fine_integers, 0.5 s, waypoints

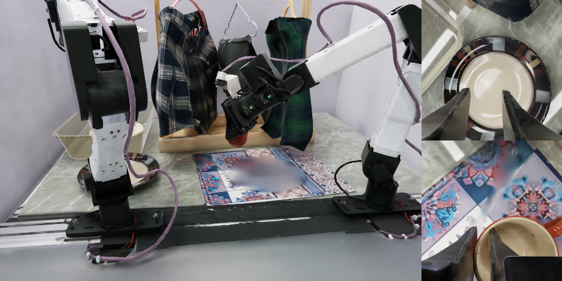R 212 21 136, 55 60 -59, 79 -60 12, 13. L 204 296 265, 61 -50 -61, -74 -64 -22, 28. Camera -544 151 439, 91 -9 -39, -10 -99 0
21209,2102,13618,-22584,-12032,-12330,1254,20435,29568,26518,23707,-12371,12802,2771

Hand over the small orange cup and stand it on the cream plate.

16925,-87,13886,-19096,-16013,-10595,0,13652,22055,25454,20052,-15098,10876,2842
